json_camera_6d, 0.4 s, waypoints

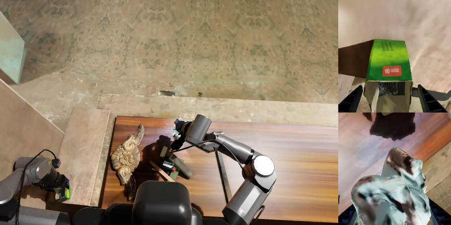R 74 90 1194, -15 8 99, -76 -65 -6, 80. L -547 390 1178, 0 60 80, 98 -15 11, 67. Camera 1326, 2 -41 -91
{"right": {"position": [0.074, 0.090, 1.194], "rotation": [-0.633, 0.759, -0.153, -0.760, -0.647, -0.062], "gripper": 0.080}, "left": {"position": [-0.547, 0.390, 1.178], "rotation": [-0.180, -0.787, 0.590, 0.984, -0.146, 0.105], "gripper": 0.067}}

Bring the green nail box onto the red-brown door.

{"right": {"position": [0.123, -0.012, 1.235], "rotation": [-0.743, 0.666, 0.063, -0.666, -0.725, -0.176], "gripper": 0.076}, "left": {"position": [-0.547, 0.404, 1.193], "rotation": [-0.182, -0.781, 0.597, 0.983, -0.143, 0.112], "gripper": 0.061}}
